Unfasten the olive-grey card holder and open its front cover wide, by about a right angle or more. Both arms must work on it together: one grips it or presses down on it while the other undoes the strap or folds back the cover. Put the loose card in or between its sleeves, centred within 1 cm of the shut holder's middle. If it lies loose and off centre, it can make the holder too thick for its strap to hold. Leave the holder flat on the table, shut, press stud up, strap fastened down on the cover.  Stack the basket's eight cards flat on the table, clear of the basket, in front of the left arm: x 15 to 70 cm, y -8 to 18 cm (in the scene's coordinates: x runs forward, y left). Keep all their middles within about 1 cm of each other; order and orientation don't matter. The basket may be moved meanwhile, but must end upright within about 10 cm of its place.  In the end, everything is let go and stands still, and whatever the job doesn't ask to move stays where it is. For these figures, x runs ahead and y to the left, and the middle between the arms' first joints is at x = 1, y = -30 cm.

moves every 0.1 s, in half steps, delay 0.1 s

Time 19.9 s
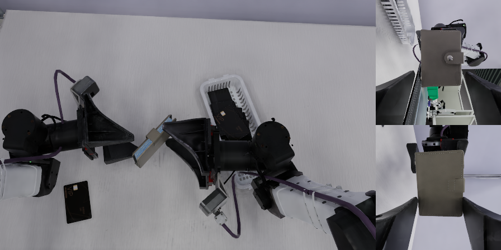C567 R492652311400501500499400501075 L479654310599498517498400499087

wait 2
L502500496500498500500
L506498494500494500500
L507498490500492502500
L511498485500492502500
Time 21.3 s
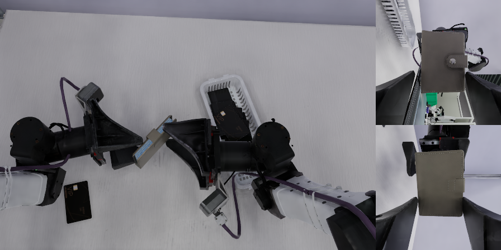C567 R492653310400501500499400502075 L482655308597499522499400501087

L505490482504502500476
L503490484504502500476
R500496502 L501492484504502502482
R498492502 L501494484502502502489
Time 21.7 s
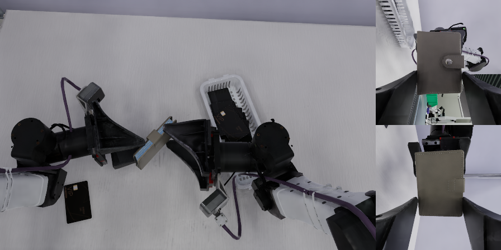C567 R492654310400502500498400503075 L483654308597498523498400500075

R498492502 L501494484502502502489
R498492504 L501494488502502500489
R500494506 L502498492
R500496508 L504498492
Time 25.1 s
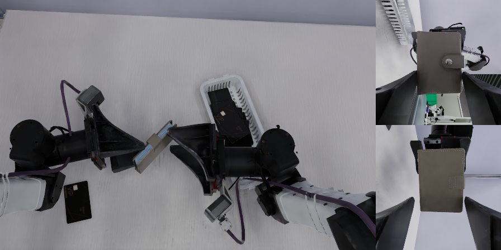C567 R496655307400501500499400502087 L483654306597500522500400501075

R524486463484516505500 L480512501531510522490
R513492475470526506500 L485514489540516530490
R503496488460534506500 L494516470544522536490
R498498496456540506500 L498522462544524538490
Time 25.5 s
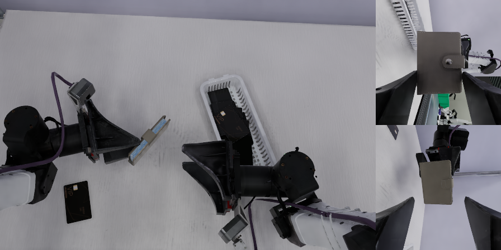C567 R501654299400499504501400509087 L479657310596508525511401488075

R494502496454542508494 L498534456540524538490
R498506502452546508494 L498540454536524538490
R500510504450548507494 L498540458538522538490
R502508504450548507500 L498534462540522538490
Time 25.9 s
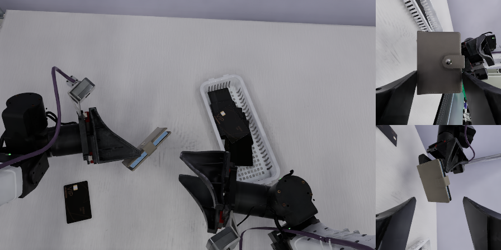C567 R499654295402498517506404527081 L477661307595522522529410468075

R502510504448548507500 L502528462542522536490
R504522504446550505500 L502524464544522536490
R506532504442550503500 L502522468544520536490
R508538502442550503500 L501520472546520536490
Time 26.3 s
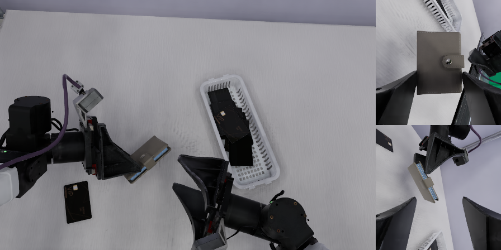C567 R497652292405498532516411542080 L476667304590537521543425450075

R512538501442550503495 L501520474544520536490
R514540499442550501495 L501524472544520536490
R514542497442550501495 L498530468540518536490
R516542495444550501500 L498534466540518536490
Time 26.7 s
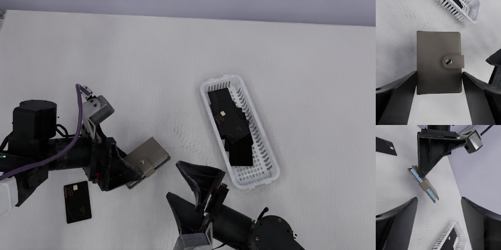C567 R495653289412504547527423558075 L475669303583550525551448432075

R516540495444550501500 L498532468540518536490
R514536495446550501500 L499530474542516536490
R512526497448550501500 L499528476542516534490
R508516498452550503500 L499528480544516534490
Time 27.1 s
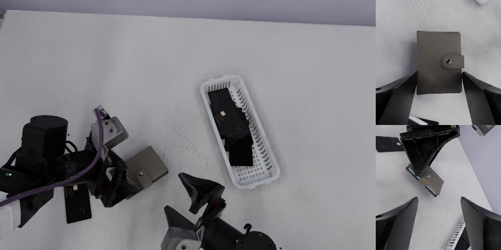C567 R495658285420516558538439569074 L473675298574561529554472421075

R510514495452550503494 L499526490540514528490
R512518491452550503494 L504524498535512522490
R513518489452550503494 L506524504527508511490
R513516487452550503500 L510524505520506503490
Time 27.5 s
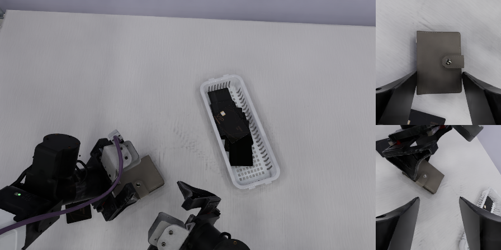C567 R493660283430528566552456573068 L471681295565568535552493415075

R513514487454548502500 L514526505514506497490
R513512485454548502500 L520530505510506493490
R515512481456548500500 L520526501506506494490
R515514479456548500500 L516524493502506496490
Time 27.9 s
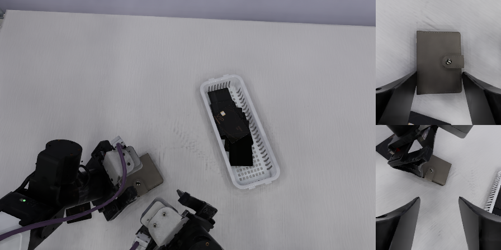C567 R492661280440540569566475571067 L471683297564566539552500415075

R515518481456546498495 L513520487498504498514
R517526483454546496495 L511520485
R517532487454544494495 L511520485496504498510
R517532487456544494500 L513516483498506496500
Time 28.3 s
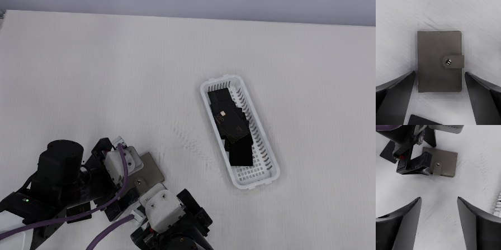C567 R491661278449553568577493563062 L471684298564566540552501415085

R516528493470534492500 L513496485498506496500
R514526497482524491500 L512472491500504494500
R512524505493516488500 L510452497500504494500
R509518514497512490500 L510438499
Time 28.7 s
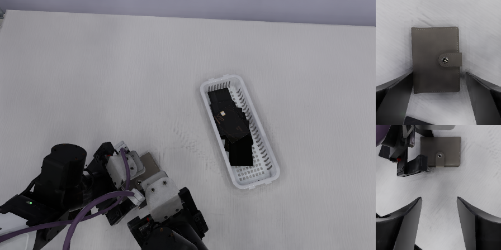C567 R490665276457563564584503554061 L471686296564567538551500414086

R503512522501510490500 L510428503502502494500
R497508528504510492500 L510428503500502494500
R494504532504508494500 L504444508484504499482
R494504536504508494500 L501458516470506504482
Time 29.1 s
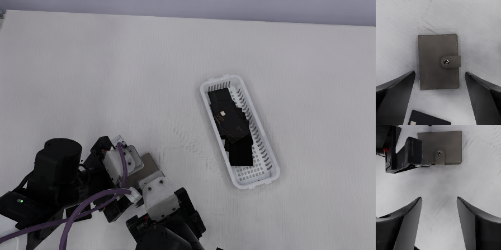C567 R489668277459566563585502553061 L472679297564566539551501414084

R494502538506508496500 L497470522460506506468
R490498535506506498500 L491490513454506506480
R490496531506504498500 L486502497454506506486
R493492524506504498500 L489502483464506504500
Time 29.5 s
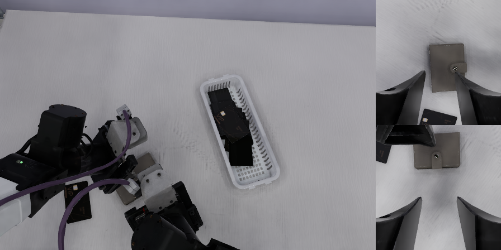C567 R488671280461567563586502551061 L473674305562572530550493414050

R493490524508504498500 L491494482470506502480
R493490524508502498500 L493490486472506499480
R493494526508502496500 L494486498472504499486
R493494526506504496500 L494486502472504499500
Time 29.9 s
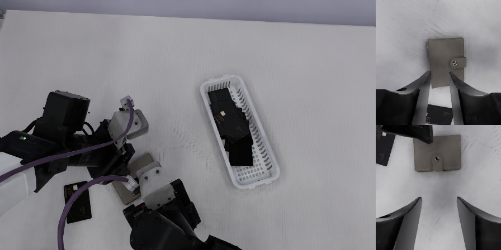C567 R487671281460566563586503551061 L471675305560578520549484415031

R493494526506504496500 L496488496474504499500
R495490522506504496500 L497488488478504497500
R499490520508504496500 L499488482484502497500
R501490518508504496500 L499488482488502495500
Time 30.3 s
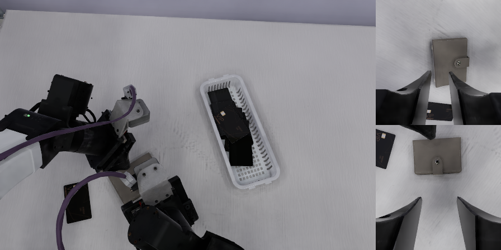C567 R487672282460566563586503551061 L470675307558580513549479416030

R501490516508502496500 L501486486490502495500
R503490516506504496500 L501484490492502494500
R503492516506504496500 L502486494494500494500
R503494514506504496500 L502492496
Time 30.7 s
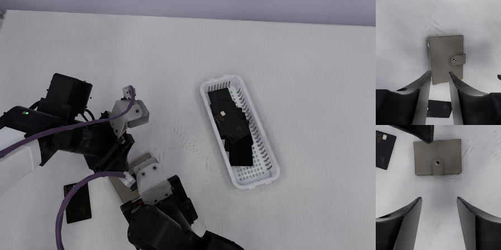C567 R486672283460566564586503551061 L470674306559580510548475416030

R507496512506504496500 L502498496
R508500508504504494500
R508500506
R506500502
